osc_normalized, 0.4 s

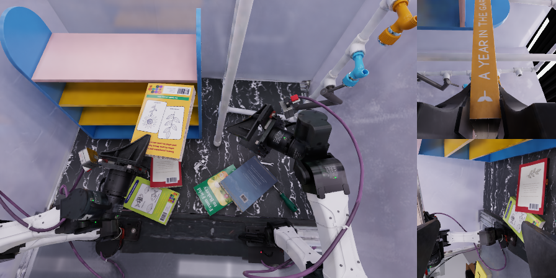R 247 -126 371, 59 71 -37, 3 -48 -87, 95. L 195 113 419, 97 -17 14, -12 15 98, 22. Camera -28 -41 903, 44 0 -90, 4 -100 2

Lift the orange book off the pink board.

[-0.079, 0.261, 0.218, 0.241, -0.131, 0.038, -0.94, 0.133, 0.115, 0.123, -0.068, -0.166, 0.031, 1.00]
